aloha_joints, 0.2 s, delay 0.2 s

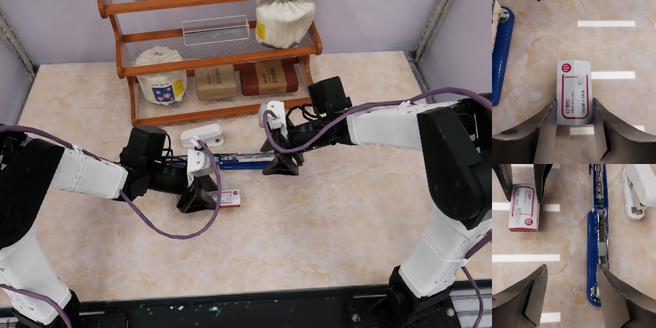R joints 18 100 55 -10 -55 -56, 324 -75 88, 6 88 -47, 100 -3 8, 54. L joints -27 102 39 18 56 38, 260 34 45, -2 -92 -40, -100 1 3, 38. Camera -128 -8 745, 56 -3 -83, -6 -100 0
[-0.468, 1.786, 0.686, 0.318, 0.971, 0.670, 0.42, 0.311, 1.739, 0.956, -0.176, -0.956, -0.974, 0.60]

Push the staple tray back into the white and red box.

[-0.438, 1.510, 0.688, 0.227, 0.766, 0.431, 0.39, 0.085, 2.030, 1.237, -0.545, -1.160, -1.300, 0.60]
